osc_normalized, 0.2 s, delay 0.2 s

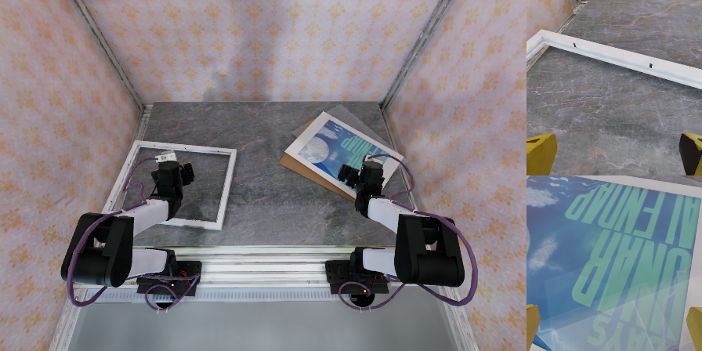R 336 -359 71, 77 -24 -59, -34 -94 -7, 93. L 348 330 91, 82 30 -49, 31 -95 -6, 80. Camera -112 3 852, 49 0 -87, 0 -100 0

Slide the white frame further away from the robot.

[-0.054, -0.125, -0.054, 0.040, 0.024, -0.113, -1.00, -0.142, 0.071, 0.021, -0.212, 0.196, 0.266, -0.24]
